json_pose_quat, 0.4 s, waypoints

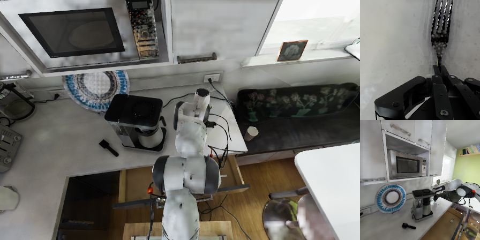R 697 -118 26, 0 0 -100, 5 100 0, 6. Camera 110 -3 1000, 55 0 -84, 0 -100 0
{"arm": {"position": [0.697, -0.118, 0.026], "rotation": [0.001, -0.027, -1.000, 0.001], "gripper": 0.006}}

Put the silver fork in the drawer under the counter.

{"arm": {"position": [0.633, -0.101, 0.073], "rotation": [0.001, -0.090, -0.996, -0.001], "gripper": 0.000}}
